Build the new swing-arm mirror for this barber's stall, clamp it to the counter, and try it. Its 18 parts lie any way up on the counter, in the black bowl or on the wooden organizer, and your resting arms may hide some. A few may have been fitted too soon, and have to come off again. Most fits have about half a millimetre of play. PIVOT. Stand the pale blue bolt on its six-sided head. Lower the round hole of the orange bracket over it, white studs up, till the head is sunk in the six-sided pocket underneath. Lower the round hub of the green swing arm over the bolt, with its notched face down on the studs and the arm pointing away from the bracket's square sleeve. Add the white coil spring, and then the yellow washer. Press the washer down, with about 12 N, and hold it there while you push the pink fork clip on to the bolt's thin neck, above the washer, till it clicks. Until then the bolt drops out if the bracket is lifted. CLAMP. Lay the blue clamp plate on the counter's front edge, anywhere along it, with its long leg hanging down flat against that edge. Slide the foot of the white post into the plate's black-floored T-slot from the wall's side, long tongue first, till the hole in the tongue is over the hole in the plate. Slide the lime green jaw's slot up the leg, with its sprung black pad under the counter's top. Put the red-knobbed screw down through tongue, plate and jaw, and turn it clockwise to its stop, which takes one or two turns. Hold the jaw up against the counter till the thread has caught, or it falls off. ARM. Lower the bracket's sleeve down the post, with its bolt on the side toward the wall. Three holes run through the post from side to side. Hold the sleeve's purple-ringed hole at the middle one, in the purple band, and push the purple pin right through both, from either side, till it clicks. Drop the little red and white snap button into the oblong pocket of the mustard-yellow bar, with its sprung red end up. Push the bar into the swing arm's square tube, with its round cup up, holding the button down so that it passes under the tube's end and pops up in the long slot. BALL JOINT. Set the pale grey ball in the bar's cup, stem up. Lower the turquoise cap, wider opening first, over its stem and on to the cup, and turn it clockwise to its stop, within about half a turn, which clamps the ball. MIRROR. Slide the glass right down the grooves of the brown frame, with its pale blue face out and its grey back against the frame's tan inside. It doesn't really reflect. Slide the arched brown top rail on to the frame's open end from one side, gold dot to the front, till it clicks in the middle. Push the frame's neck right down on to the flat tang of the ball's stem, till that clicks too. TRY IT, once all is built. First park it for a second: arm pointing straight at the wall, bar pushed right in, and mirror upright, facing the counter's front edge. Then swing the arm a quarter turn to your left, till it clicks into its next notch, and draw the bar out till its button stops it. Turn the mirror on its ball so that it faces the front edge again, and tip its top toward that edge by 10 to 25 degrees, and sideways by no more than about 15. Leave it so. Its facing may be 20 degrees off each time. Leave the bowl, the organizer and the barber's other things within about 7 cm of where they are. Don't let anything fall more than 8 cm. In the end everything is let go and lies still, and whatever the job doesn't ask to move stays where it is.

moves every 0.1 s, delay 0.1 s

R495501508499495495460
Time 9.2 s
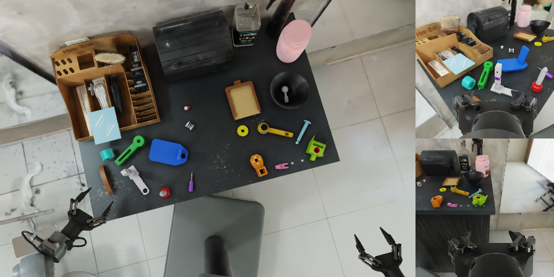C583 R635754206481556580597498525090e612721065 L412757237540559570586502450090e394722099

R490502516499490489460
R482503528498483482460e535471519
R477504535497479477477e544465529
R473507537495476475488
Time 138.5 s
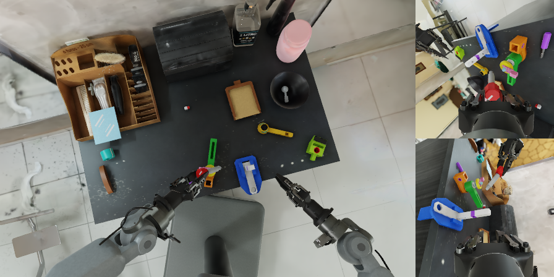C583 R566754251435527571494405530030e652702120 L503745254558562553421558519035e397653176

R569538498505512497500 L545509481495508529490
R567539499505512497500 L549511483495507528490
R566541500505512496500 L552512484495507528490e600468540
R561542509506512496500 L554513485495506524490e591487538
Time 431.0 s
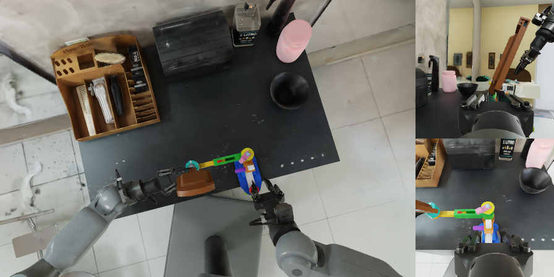C583 R542743249486583554597500525036e637673177 L491750256592493537537492407022e375706168

L501503497490497496490
L501504497490497496490
L502503497494498497490
L502503497
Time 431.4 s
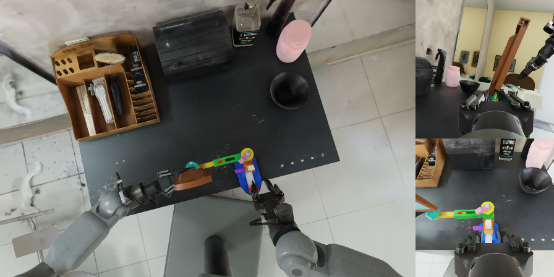C583 R542743249486583554597500525036e637673177 L491750257590492543540479411022e375707167

L502503497
L501503497
L501503497
L501502498
L501502499
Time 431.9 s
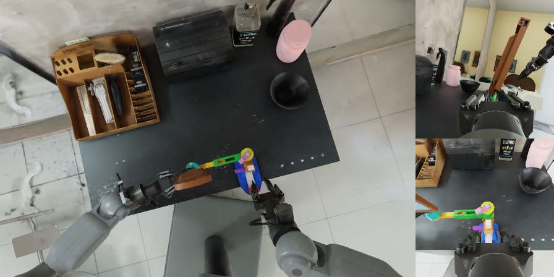C583 R542743249486583554597500525036e637673177 L491750256590493543540479411022e375707167

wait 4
L500500500499500500490
L500501501498500500490
L500500501497500499490
L500500500497500499490
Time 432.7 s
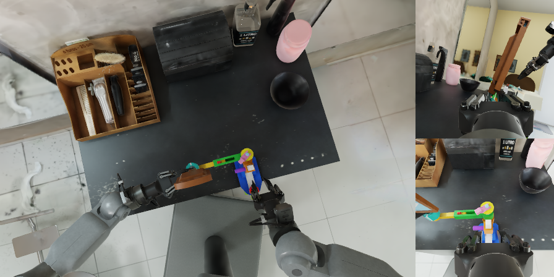C583 R542743249486583554597500525036e637673177 L491751256590493543540476412022e375707167

hold
hold
hold
hold
L500500500
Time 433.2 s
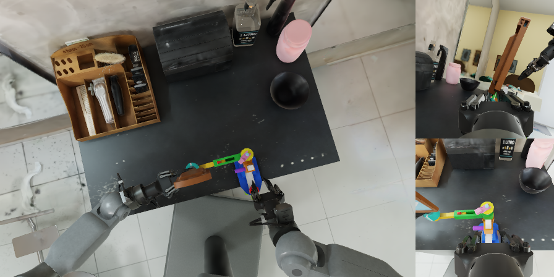C583 R542743249486583554597500525036e637673177 L491751256590493543540475412022e375707167

L499499500
L499499500500501500507
hold
hold
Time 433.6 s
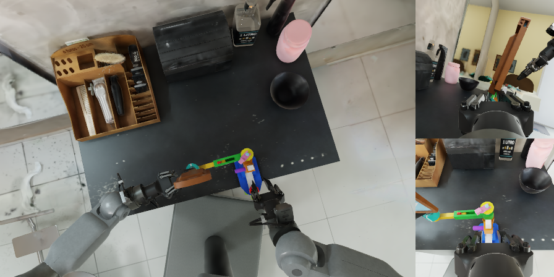C583 R542743249486583554597500525036e637673177 L491751256590493542539475412022e375707167

hold
hold
L499500501500500500508
hold
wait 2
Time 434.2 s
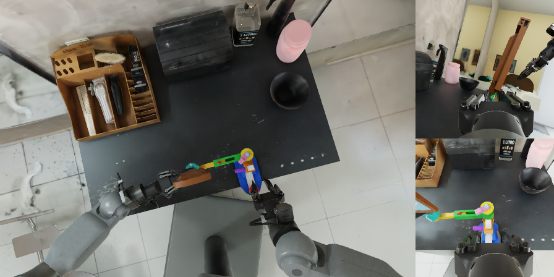C583 R542743249486583554597500525036e637673177 L491751256590493542539475412022e375707167

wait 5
L500500500500500500509
hold
L501500500500499500514
hold
L501499499500500500496
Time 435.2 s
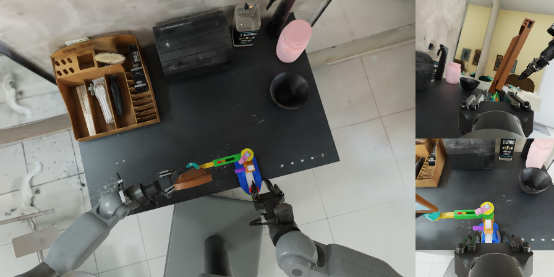C583 R542743249486583554597500525036e637673177 L491751256590494543540475412033e375707167

L500500499500500500489
L500500500500500500491
hold
hold
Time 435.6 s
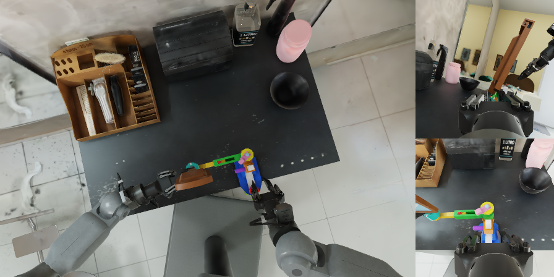C583 R542743249486583554597500525036e637673177 L491751256590494543540474412023e375707167

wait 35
L500501500
hold
hold
hold
hold
L500501500502500501500
L500501500504500502500
L500501500504500502500
L500501500504499502500
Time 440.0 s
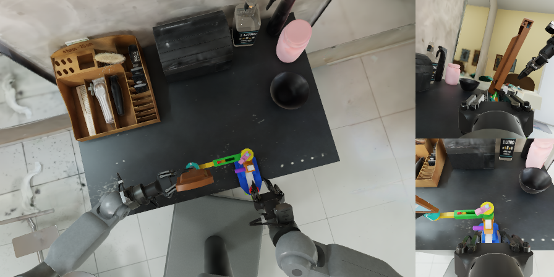C583 R542743249486583554597500525036e637673177 L491751256590493542540479411023e375707167

L499501501504499502500
L500501500504500502500
L500501500503500501500
hold
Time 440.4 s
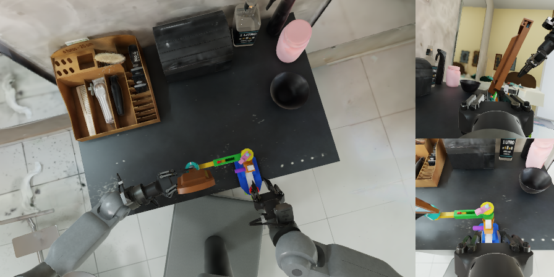C583 R542743249486583554597500525036e637673177 L491751256590493542541484410023e375707167

hold
hold
hold
L499500500500500501483
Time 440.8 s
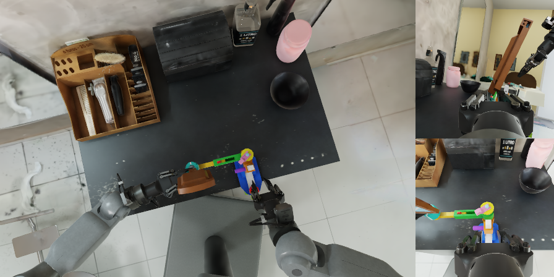C583 R542743249486583554597500525036e637673177 L491751256590493542541485410023e375707167

L499500500500500501483
L500500500500500500485
L500500500500500500485
L500500500500500500485
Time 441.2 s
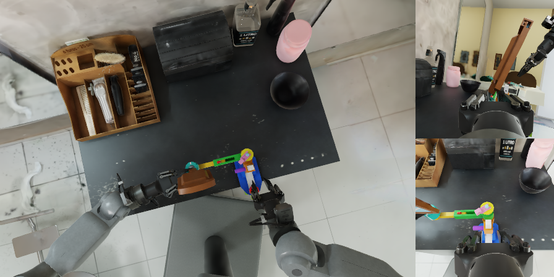C583 R542743249486583554597500525036e637673177 L491751256590494542541485410022e375707167

L499500500
hold
L500500501497500498490
L500499501495500497490
L500499500494500496490
L500499500494500496490
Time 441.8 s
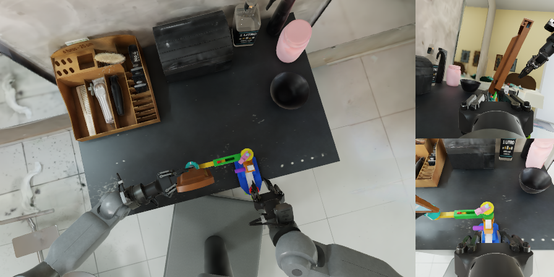C583 R542743249486583554597500525036e637673177 L491751257590493543541478411022e375707167

L500500500495500497490
L500500500495500497490
L500500500496500498490
hold
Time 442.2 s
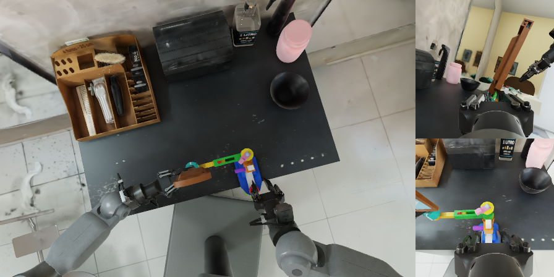C583 R542743249486583554597500525036e637673177 L491751257589492544540471413022e375707167

hold
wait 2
L501500499501501500490
L501500498502501500490
L501500499503500501490
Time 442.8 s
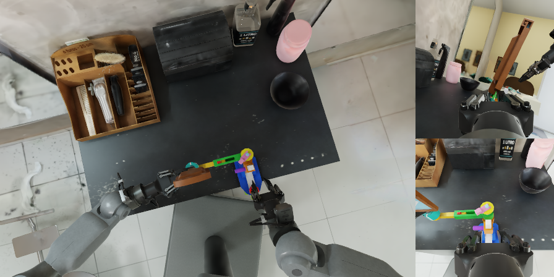C583 R542743249486583554597500525036e637673177 L491751257590492543539471413022e375707168

L500500499
L500500499503500500490
L500500498503500500490
hold
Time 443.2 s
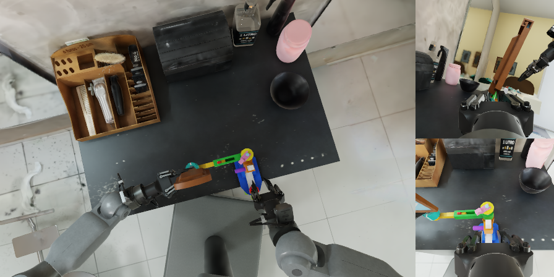C583 R542743249486583554597500525036e637673177 L491751256590491543540474412022e375707168

hold
hold
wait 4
L500500500500500500514
hold
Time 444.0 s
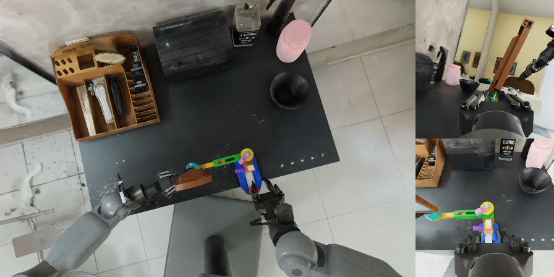C583 R542743249486583554597500525036e637673177 L491751256590491543540475412023e375707168

hold
L500500500500500500493
L500500500500500500490
L500500500500500500493
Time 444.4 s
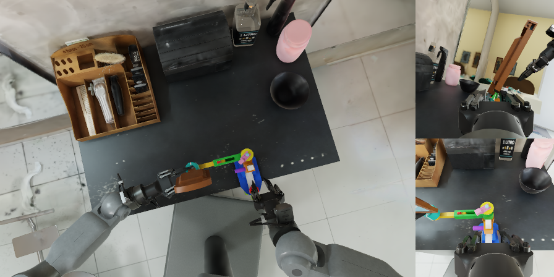C583 R542743249486583554597500525036e637673177 L491751256590491543540475412027e375707168

hold
hold
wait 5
L500500500500500500506
L500500500500500500506
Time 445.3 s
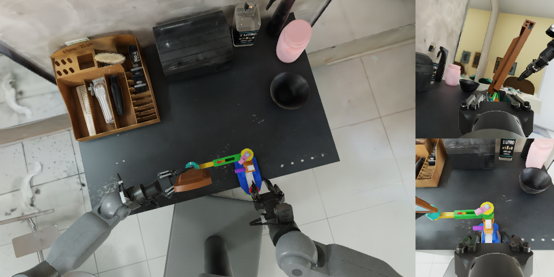C583 R542743249486583554597500525036e637673177 L491751256590491543540475412027e375707168

hold
hold
hold
hold
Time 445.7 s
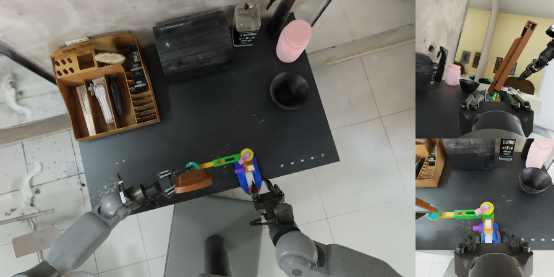C583 R542743249486583554597500525036e637673177 L491751256590491543540475412032e375707168

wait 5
L500500500500500500475
L500500500500500500475
L500500500500500500483
L500500500500500500485
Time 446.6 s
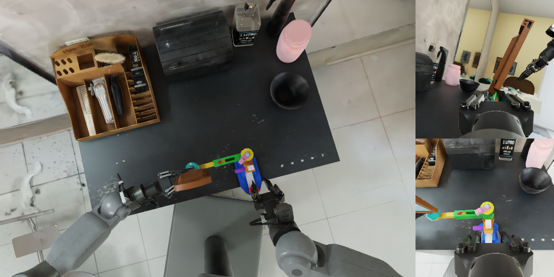C583 R542743249486583554597500525036e637673177 L491751256590491543540475412023e375707168

L500500500500500500485
L500500500500500500485
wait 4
L500500501499500500490
L500500501497500500490
L500499501496500499490
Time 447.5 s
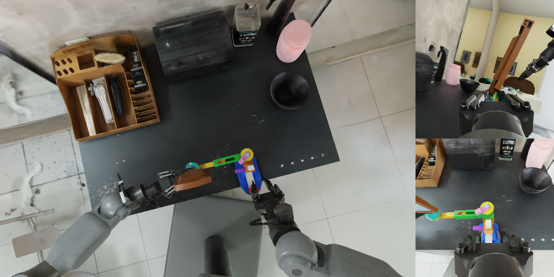C583 R542743249486583554597500525036e637673177 L491751256590492543540473412023e375707168

L500499501496500499490
L500499501497500499490
L500499501497500499490
hold
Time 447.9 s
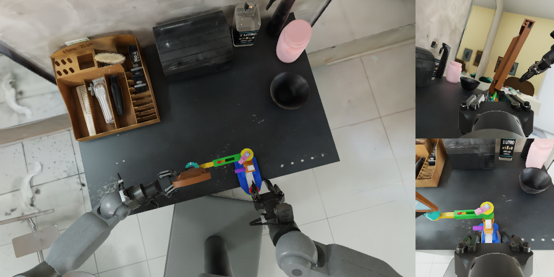C583 R542743249486583554597500525036e637673177 L491751257589493544540468414023e375707167

hold
hold
hold
L501499499500501500507
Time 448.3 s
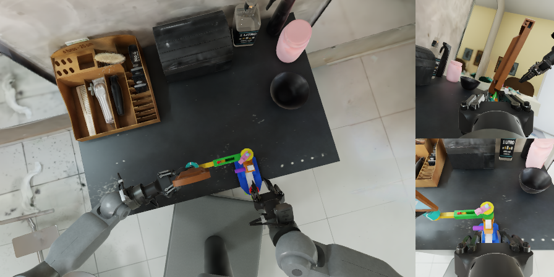C583 R542743249486583554597500525036e637673177 L491751257589493544540468414023e375707167

hold
hold
hold
hold
L500500501500500500514
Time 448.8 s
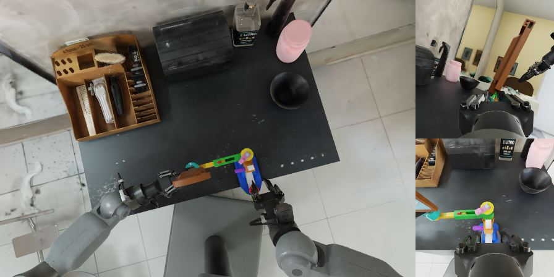C583 R542743249486583554597500525036e637673177 L491751256590493544539468414023e375707167

hold
hold
L500500500500500500492
L500500500500500500489
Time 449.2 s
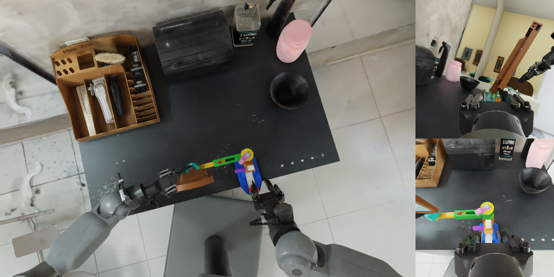C583 R542743249486583554597500525036e637673177 L491751257590493543539468414033e375707167

L500500500500500500492
hold
hold
hold
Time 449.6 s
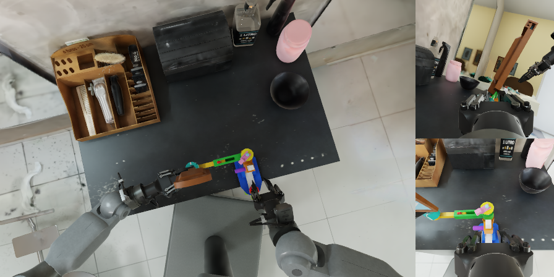C583 R542743249486583554597500525036e637673177 L491751257590493543539468414025e375707167

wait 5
L499500500
hold
L499500499
L498500499
L498500499
L498501499
hold
L498501499
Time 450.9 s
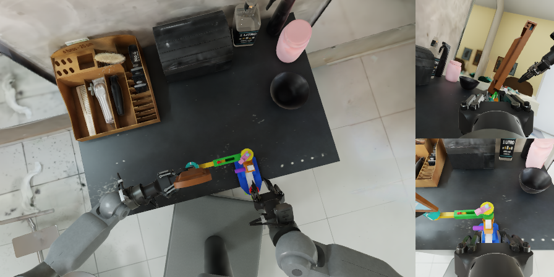C583 R542743249486583554597500525036e637673177 L490751256590493543539468414025e375707167

L498501499
L498501499
L499501499
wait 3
L500501500500500500506
L500501500500500500506
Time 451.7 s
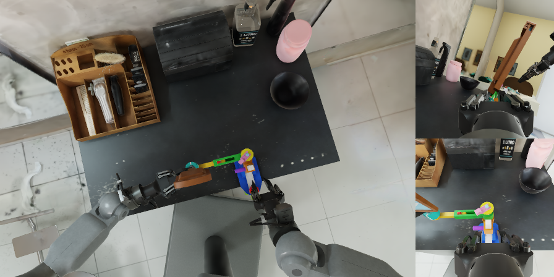C583 R542743249486583554597500525036e637673177 L490751256590493544539468414026e375707166

L500501500500500500505
hold
hold
hold
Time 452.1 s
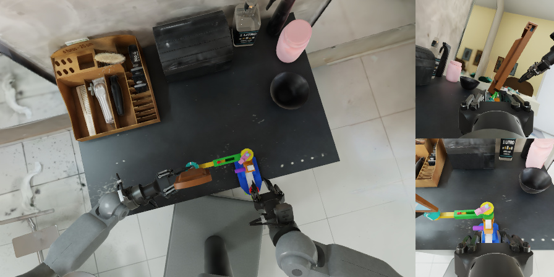C583 R542743249486583554597500525036e637673177 L490751256590493544539468414031e375707166

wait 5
L499500500
hold
L499500499
L498500499
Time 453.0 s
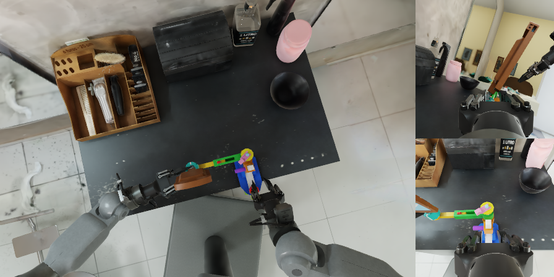C583 R542743249486583554597500525036e637673177 L490751256590493543539468414031e375707166

L498500499
hold
L498500499
L498501499
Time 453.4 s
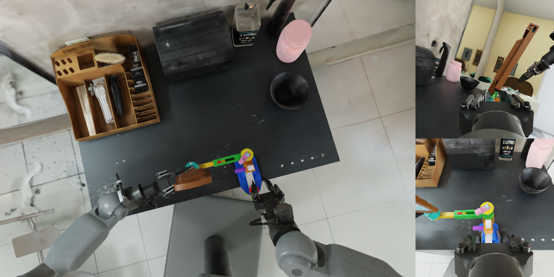C583 R542743249486583554597500525036e637673177 L489751256590492543539468414031e374707166

hold
L499501500
L498500500
L498500500
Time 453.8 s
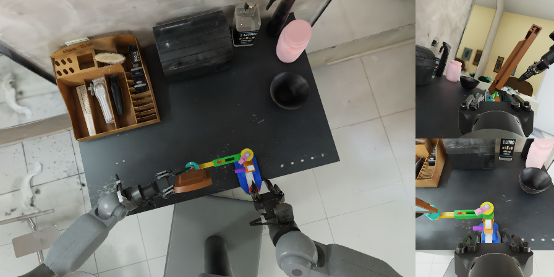C583 R542743249486583554597500525036e637673177 L489752255590493543539468414031e374707165

hold
hold
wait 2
L500500500502500501500
L501500501503500502500
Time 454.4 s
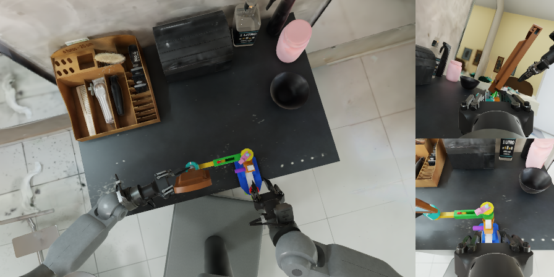C583 R542743249486583554597500525036e637673177 L488752255590493543539469413031e374707165

L502499502503499502500
L503498502504499501500
L503496501504500501500
L504498501504500501500
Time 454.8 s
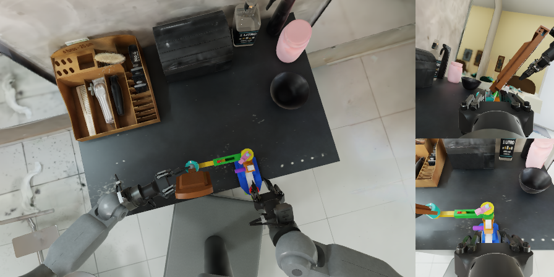C583 R542743249486583554597500525036e637673177 L489752256590493544541473413031e374707166

L503498501504500502500
L504498501504500502500
L504497501504500501500
L504495501505500501500
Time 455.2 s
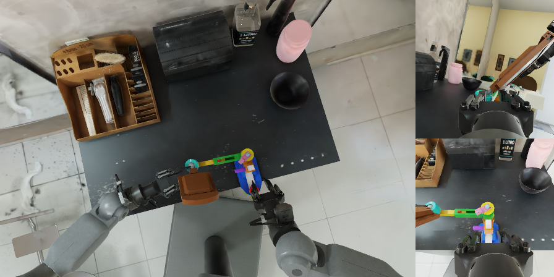C583 R542743249486583554597500525036e637673177 L489752257590493544542479412031e375707166

L503497501503500501500
L502497500
L502496500
L502496500
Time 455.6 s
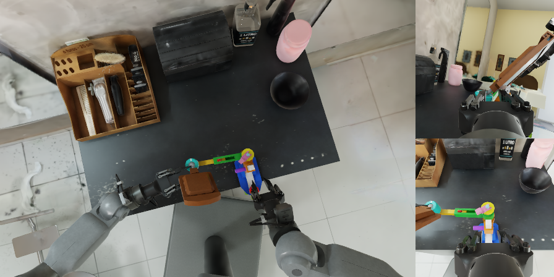C583 R542743249486583554597500525036e637673177 L490752257590493544542481411031e375707167

L502497500
L501498500
L501498500
L501498500
hold
